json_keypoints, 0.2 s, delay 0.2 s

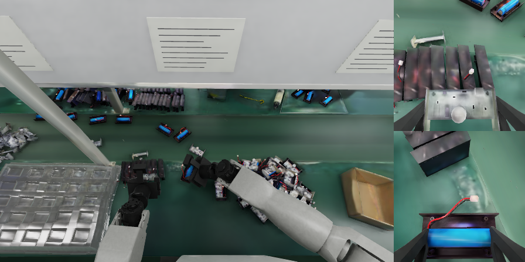R 424 83 61, 23 65 -73, 94 -35 -2, 62. L 382 251 99, 71 3 -70, 5 -100 1, 70. Base. Head 0 60. Camera 163 62 878, 49 -1 -87, 0 -100 1
{"right": {"points": [396.6, 5.0, 148.2, 386.0, 97.0, 61.7, 462.5, 68.3, 60.3]}, "left": {"points": [296.6, 247.9, 182.6, 384.3, 206.2, 98.8, 380.2, 296.4, 98.3]}, "base": [0.0, 0.0, 0.000], "head": [0.000, 1.053]}

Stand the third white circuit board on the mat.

{"right": {"points": [344.8, -18.8, 139.9, 334.2, 66.1, 53.2, 375.4, 60.9, 53.0]}, "left": {"points": [216.0, 265.7, 161.2, 301.6, 240.1, 77.4, 302.2, 289.3, 77.4]}}
